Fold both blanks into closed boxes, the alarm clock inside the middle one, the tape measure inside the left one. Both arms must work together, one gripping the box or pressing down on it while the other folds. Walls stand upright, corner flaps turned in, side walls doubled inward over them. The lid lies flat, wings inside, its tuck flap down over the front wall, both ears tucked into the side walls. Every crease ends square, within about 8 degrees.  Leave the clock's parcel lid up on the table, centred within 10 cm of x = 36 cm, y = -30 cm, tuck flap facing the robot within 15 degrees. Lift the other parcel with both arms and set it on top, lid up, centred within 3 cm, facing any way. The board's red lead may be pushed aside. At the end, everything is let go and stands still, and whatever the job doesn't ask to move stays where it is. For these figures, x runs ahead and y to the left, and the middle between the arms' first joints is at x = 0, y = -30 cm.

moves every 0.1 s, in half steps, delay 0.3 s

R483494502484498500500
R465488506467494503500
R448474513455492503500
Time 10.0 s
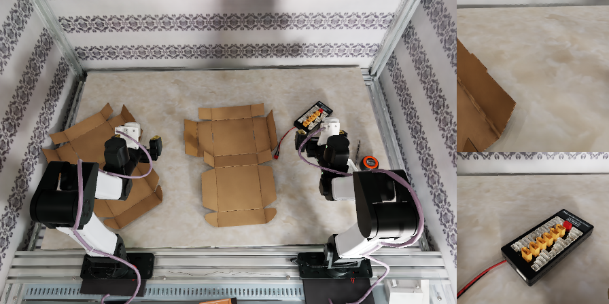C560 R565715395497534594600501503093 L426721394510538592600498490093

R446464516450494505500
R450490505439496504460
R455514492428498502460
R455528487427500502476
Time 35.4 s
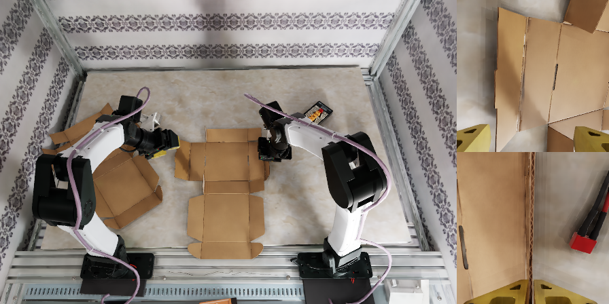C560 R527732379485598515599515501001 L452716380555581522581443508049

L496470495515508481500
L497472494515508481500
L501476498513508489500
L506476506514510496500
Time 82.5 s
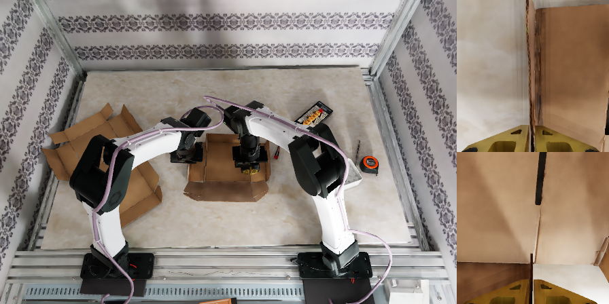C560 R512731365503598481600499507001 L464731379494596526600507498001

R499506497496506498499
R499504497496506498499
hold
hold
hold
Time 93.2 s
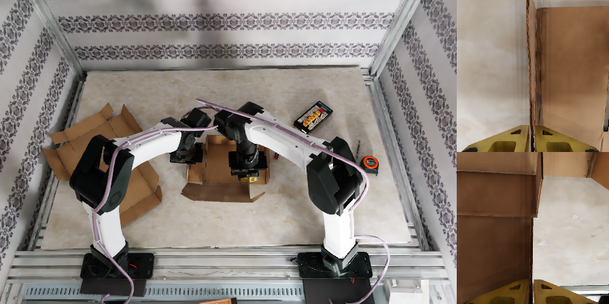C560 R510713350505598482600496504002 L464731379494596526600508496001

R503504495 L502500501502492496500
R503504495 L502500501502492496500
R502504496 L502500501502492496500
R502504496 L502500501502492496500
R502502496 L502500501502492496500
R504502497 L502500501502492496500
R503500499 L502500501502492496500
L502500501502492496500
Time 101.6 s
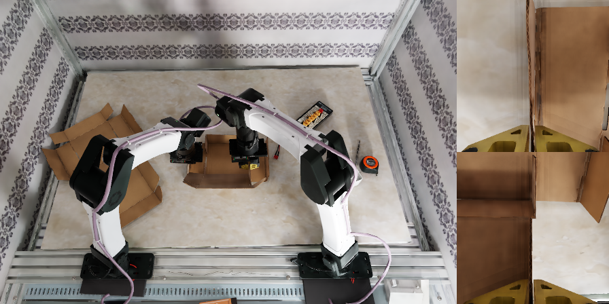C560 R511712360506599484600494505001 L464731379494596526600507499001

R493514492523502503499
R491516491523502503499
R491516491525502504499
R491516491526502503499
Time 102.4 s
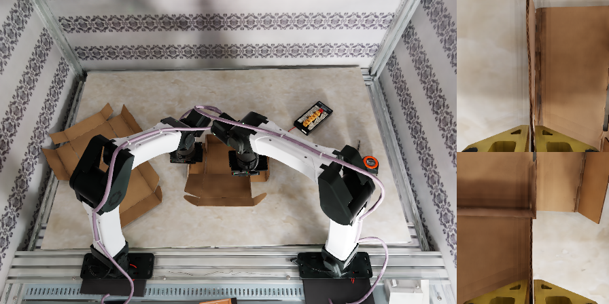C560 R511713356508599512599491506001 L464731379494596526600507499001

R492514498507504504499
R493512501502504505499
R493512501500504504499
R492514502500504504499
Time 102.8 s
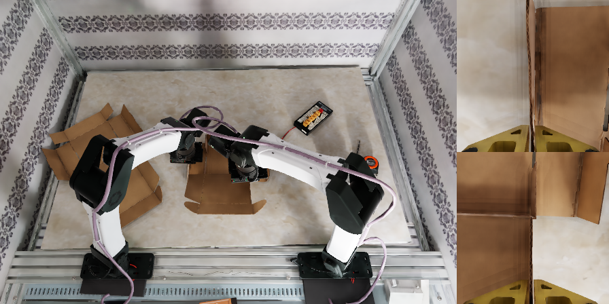C560 R511714354508597521599491505001 L464731379494596526600507499001

R494514503500504504499
R494514503500504504499
R494514503500504504499
R494514503500504504499
R494514503500504504499
R494514503500504504499
R494514503500504504499
R492514502500504504499
R494514503500504504499
R494510499
R495508493499502502499
R495504488
R494500486
R496502486
R497502489
R498502492498502504529
R498502490498502504529
R495504488495502504519
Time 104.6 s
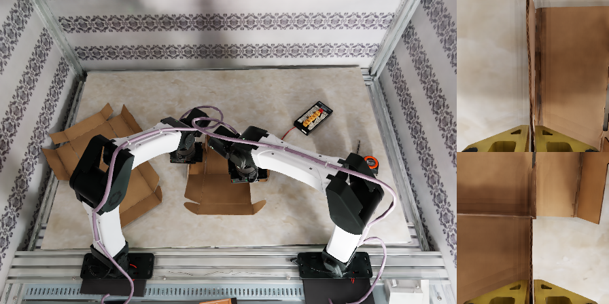C560 R510714354508597522599490505001 L464731379494596526600507499001

R489504483494500506500
R491504484494500506500
R490502485494498506500
R485464481494498506500
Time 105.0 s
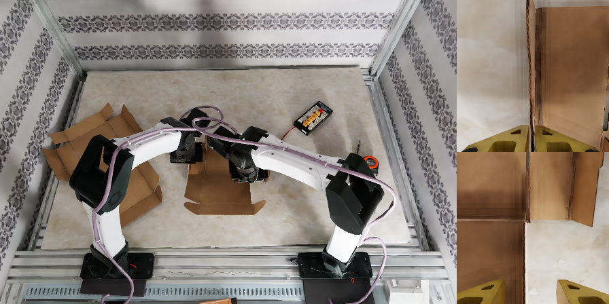C560 R511714355510597523599489503029 L464731379494596526600507499001

R481424476496498507500
R484402466500504516520
R490400459502512526520
R512428443501522532510
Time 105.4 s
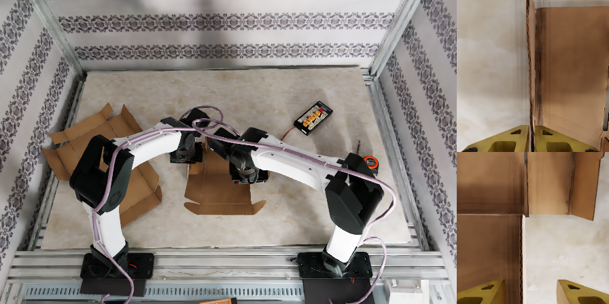C560 R511713353511597521599488503029 L464731379494596526600507499001

R520452438498528538500
R522470437497530539500
R515474442498530542500
R505468448501528544500
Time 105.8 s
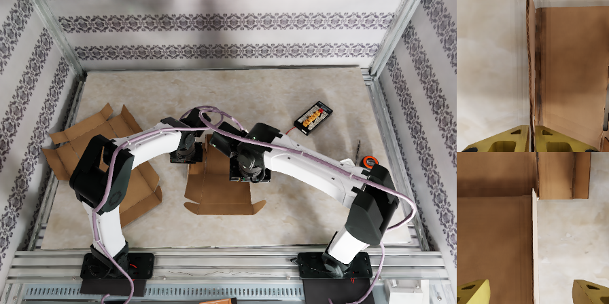C560 R512699346498597524600503495049 L464731379494596526600507499001

R499464452504528548500
R497462455504528548500
R497462455504528548500
R497464460503526545500
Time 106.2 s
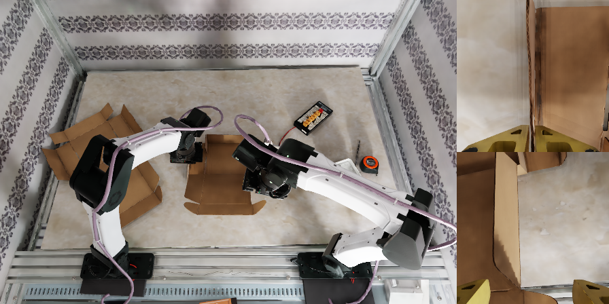C560 R518696337487596524597517482049 L464731379494596526600507499001

R496468466504524539500
R495470475503522533500
R492476485504518527500
R495478493504516522500
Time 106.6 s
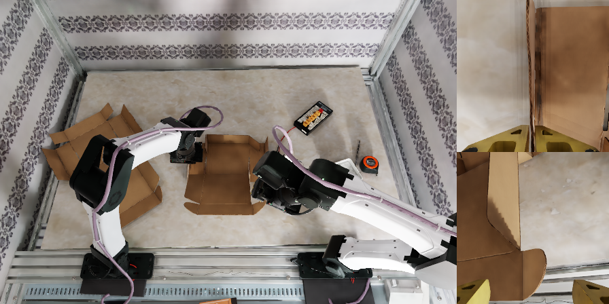C560 R521691328472592529589536471049 L464731379494596526600507499001

R495480497506514519500
R494480499507512517500
R495482497508512515500
R496482498508512515500
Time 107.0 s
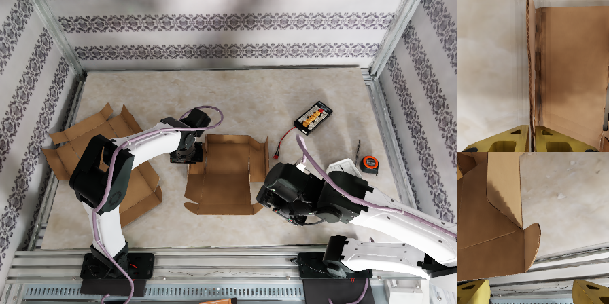C560 R522689323464588530581546464049 L464731379494596526600507499001

R495484502507510513500
R495488509507506508500
R494492511506502501500
R493494510
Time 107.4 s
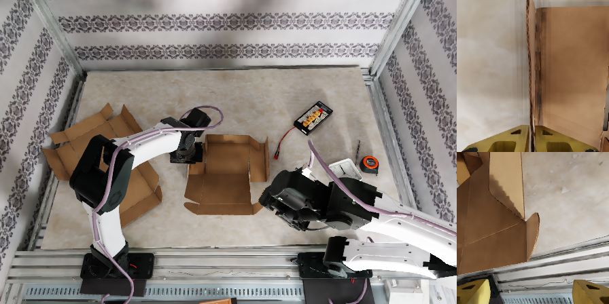C560 R523687321460586532577551461049 L464731379494596526600507499001

R493494510
R493492510
R493492510
R493492510
R494492508
R492490507
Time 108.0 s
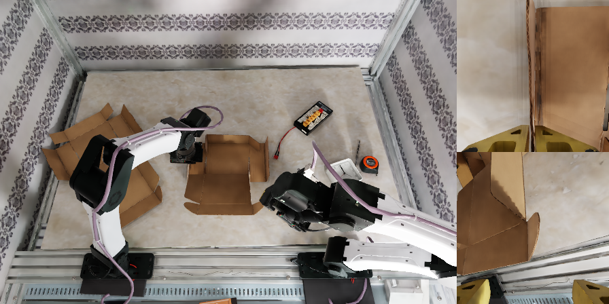C560 R523687321459585533576552460049 L464731379494596526600507499001

R493492505
R491492504
R492492502
R492492502
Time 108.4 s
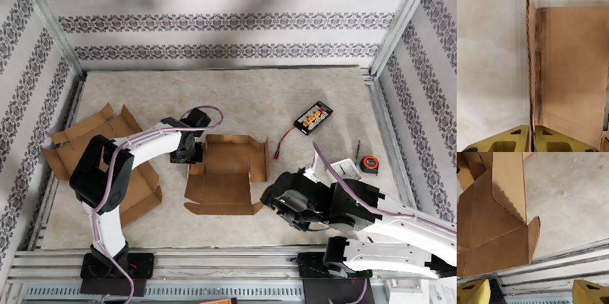C560 R523687322460585535576552460049 L464731379494596526600507499001

R493494501
R495494502
R497496501
hold
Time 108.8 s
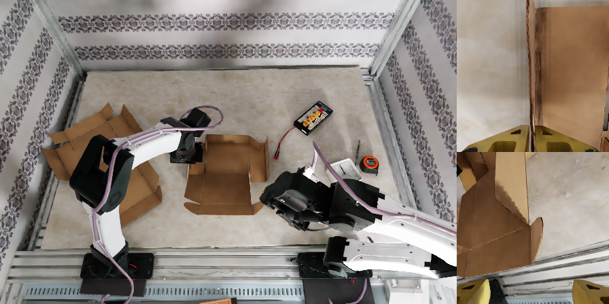C560 R523686322459584535575553461049 L464731379494596526600507499001

hold
hold
hold
R502528513504504493500
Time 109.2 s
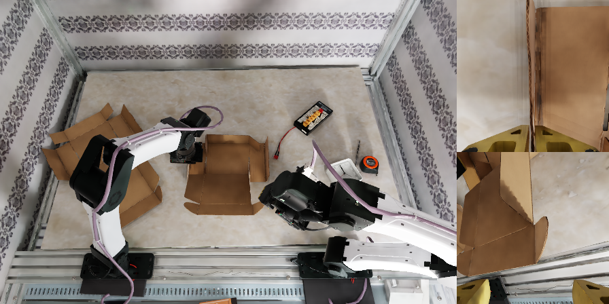C560 R522686322459584536575553462049 L464731379494596526600507499001

R502554526508506486500
R504568531509508482500
R504584534509508480500
R503582538512510482500
R504560531509508487500
R502530517505504496500
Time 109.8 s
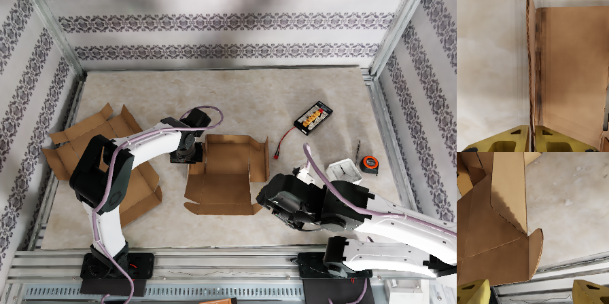C560 R521693325464585539578550463049 L464731379494596526600507499001

R501506507501502503500
R505504503
R507504499
R490504497499500502500
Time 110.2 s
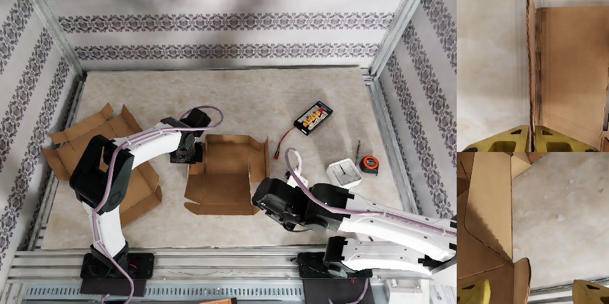C560 R520699328469585542580547463049 L464731379494596526600507499001

R477502497
R471500496
R467498498
R470498500500504504500
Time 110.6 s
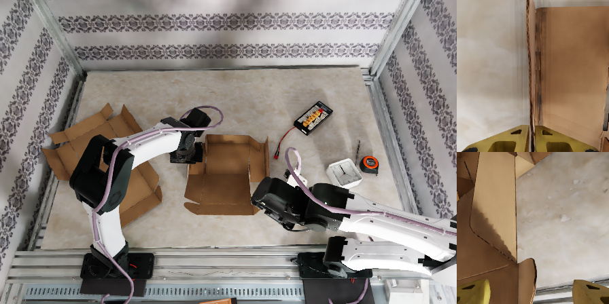C560 R519699328468585542580548463049 L464731379494596526600507499001

R477498501500506504500
R481498501500506504500
R492498502501508503500
R501500503499508502500
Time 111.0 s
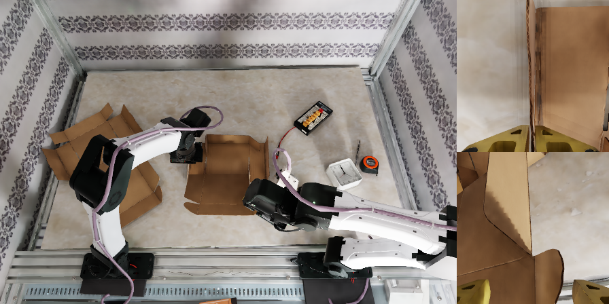C560 R514699327467585541581548465049 L464731379494596526600507499001

R506502501500500491500
R508502502499492481500
R508504502498488474500
R514508499499484468500
